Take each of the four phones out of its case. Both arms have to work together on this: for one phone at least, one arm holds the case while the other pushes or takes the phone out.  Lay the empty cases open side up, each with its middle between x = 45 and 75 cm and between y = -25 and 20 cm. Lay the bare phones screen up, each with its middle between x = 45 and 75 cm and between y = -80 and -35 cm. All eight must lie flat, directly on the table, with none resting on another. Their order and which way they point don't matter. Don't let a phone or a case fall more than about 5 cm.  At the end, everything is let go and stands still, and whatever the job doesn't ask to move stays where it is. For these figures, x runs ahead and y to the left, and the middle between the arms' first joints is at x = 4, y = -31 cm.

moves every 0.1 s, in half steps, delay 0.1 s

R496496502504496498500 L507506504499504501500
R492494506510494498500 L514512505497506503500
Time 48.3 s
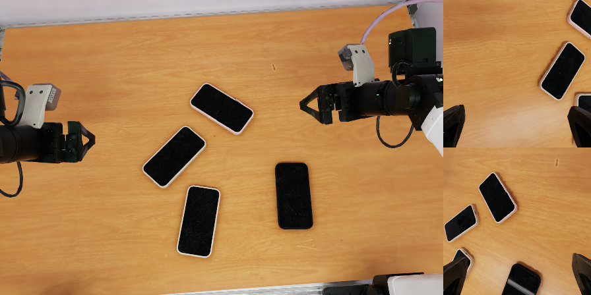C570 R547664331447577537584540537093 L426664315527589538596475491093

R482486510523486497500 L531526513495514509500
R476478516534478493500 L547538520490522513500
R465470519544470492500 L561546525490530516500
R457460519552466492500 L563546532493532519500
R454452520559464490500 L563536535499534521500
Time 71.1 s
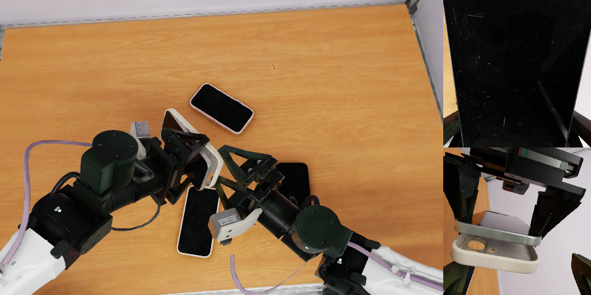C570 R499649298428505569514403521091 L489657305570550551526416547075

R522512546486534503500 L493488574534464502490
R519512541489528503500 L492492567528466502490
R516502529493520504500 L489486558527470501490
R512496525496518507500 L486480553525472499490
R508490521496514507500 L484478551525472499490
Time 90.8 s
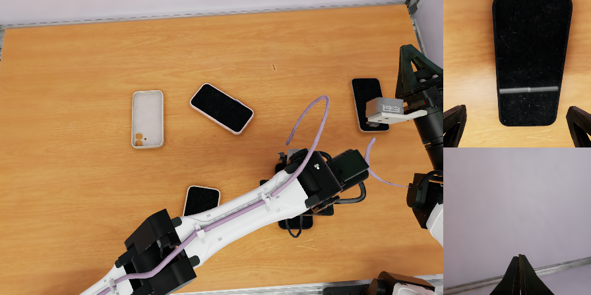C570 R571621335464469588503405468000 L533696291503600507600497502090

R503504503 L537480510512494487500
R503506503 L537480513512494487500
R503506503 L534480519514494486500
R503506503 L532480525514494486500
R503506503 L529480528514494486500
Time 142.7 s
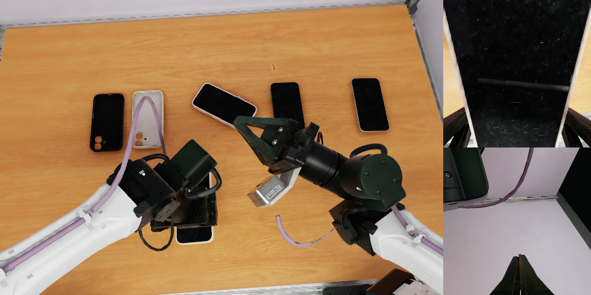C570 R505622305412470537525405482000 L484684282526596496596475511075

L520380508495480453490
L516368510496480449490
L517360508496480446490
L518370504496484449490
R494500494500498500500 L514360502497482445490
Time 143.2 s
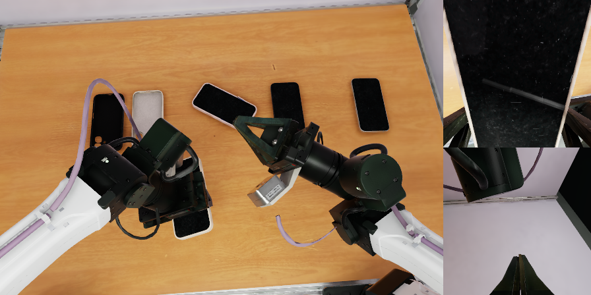C570 R505622305412470537525405482000 L483672284542590494588461529075

R490500488500496500500 L513354498499482443490
R487500485500494500500 L513360493499486446490
R475500471500488500500 L510350493500486442490
R468500458500484500500 L508344488501488441490
R465500456500484500500 L508352486501490441490
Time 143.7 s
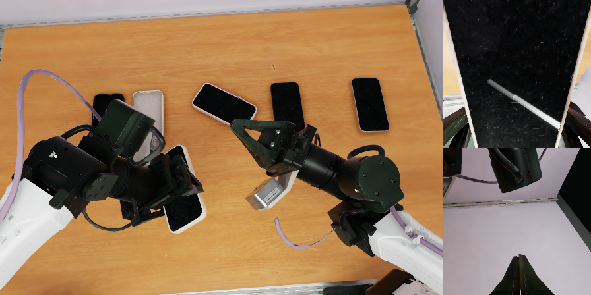C570 R502622302411470534526405483000 L481658284558581496574449543075

R462500450500482500500 L502346480501490441490
R463500449500480500500 L504342473503492439490
R466500449500482500500 L503346470504494440490
R466500446500480500500 L501342465507496440490
R465500441501480501500 L497338456508498439490
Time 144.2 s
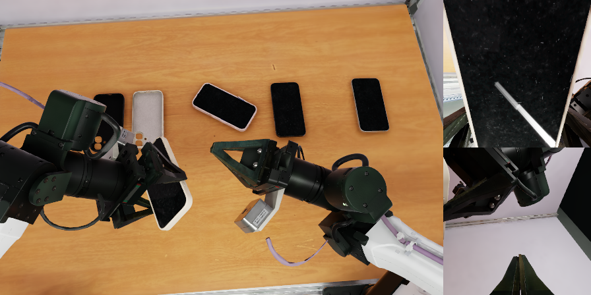C570 R495622293407470523528405487000 L477643283573569501557439555075

R469500446501480501500 L499346458508500442490
R467500436500478500500 L499354455510502446490
R467500433500478500500 L503366453510506449490
R473498441500480500500 L509386459512508456490
R479498447500482500500 L512402464515510461490
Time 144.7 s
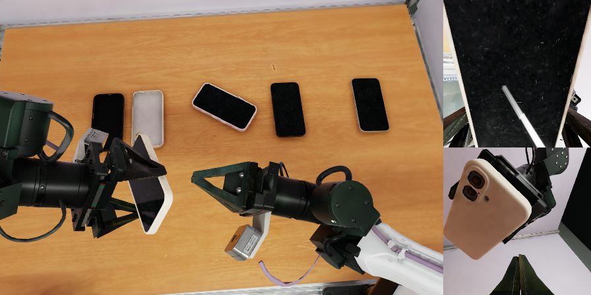C570 R488622281405470510529405490000 L474630280583556505542433562075

R483498457500486500500 L515414470518512467490
R485498455500486500500 L515420473518512470490
R485498458500486500500 L514420477519512471490
R491498469500490500500 L514422477519512471490
R492498473500492500500 L512422478522512471490
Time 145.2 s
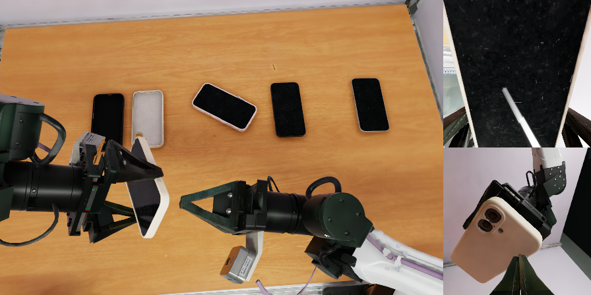C570 R485622275405470503530405493000 L474628279584554504540433563075

R492498473500492500500 L512428478521512473490
R492498473500492500500 L512444481516512477490
R492498473500492500500 L514462488509510481490
R494498475500492500500 L513482498504508487490
R495498479500494500500 L509496503500506494490
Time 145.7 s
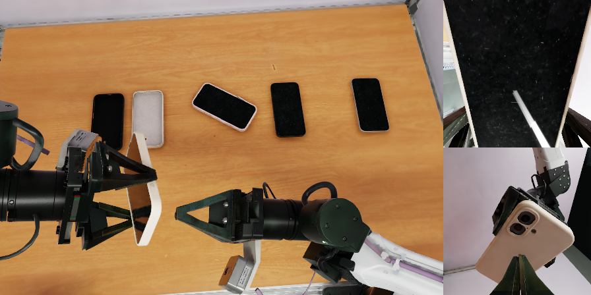C570 R484622271405470499530405494000 L476619276590544506534423554075

R497498486 L504502504
R498498490 L503508503
R500498492 L502510504
R498498493 L500508503
R500498492 L499506501
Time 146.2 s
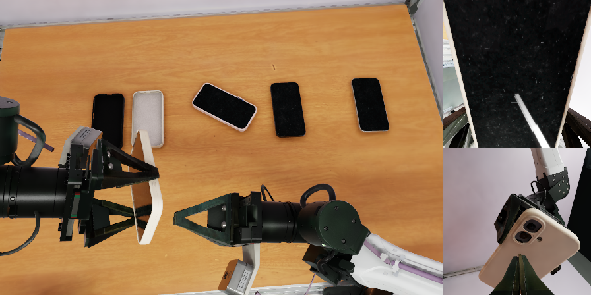C570 R484622270405470498530405494000 L476619276591542504533423554075

R498498493 L500506500
R500500494 L499504499
hold
hold
hold
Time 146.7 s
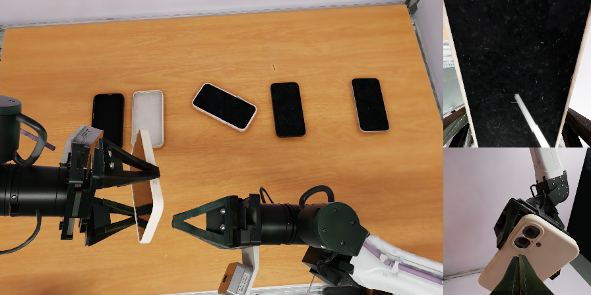C570 R483622269405470497531405494000 L476619276590542504534423554075

hold
hold
hold
hold
hold
hold
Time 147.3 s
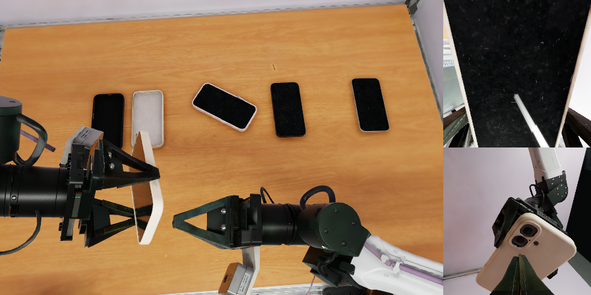C570 R484621269405469497531405494000 L476619276590543503534424555075

hold
R497500500
R493498499500498500500
R483494498500496500500
R473488499501494501500
R465484499501494501500
R459478500503494503500
R467476499503494503500
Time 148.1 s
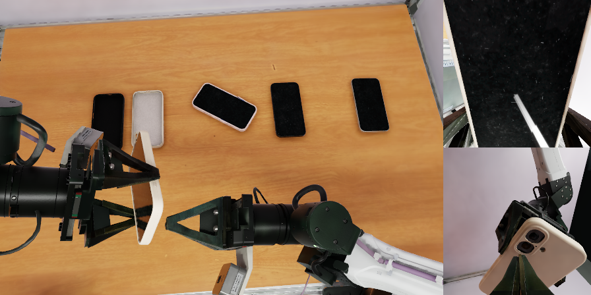C570 R480622269405470495530405496000 L476619276590543504534424555075

R475480501
R483486503
R487490502
R490492502
R490490504
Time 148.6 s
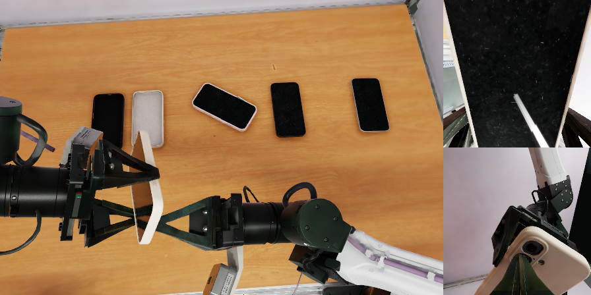C570 R478620268405470494530405496000 L476619276590543504534424555075

R490490504
R492490503
R492494500
R491494497
R483494498501496501500
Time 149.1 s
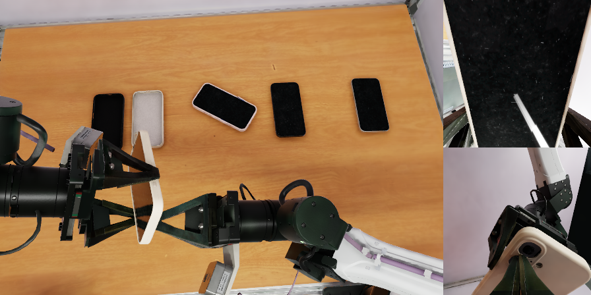C570 R476619269405469493531405495000 L476619276590543504534424555075

R474492498
R472492498501494501500
R472490495501494501500 L504498498
R474490492501494501500 L507496496
R483492492 L507496496
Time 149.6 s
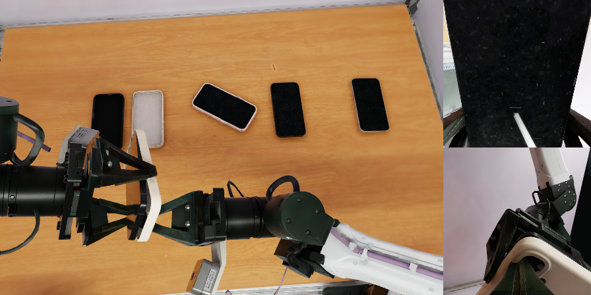C570 R471619269405470491531405496000 L475620277589544506534424556075

R484490493 L506496497
R480488495500496503500 L506496497
R476488494500494503500 L506496497
R476488494500494503500 L506496497
R477488492 L508498494497504494490
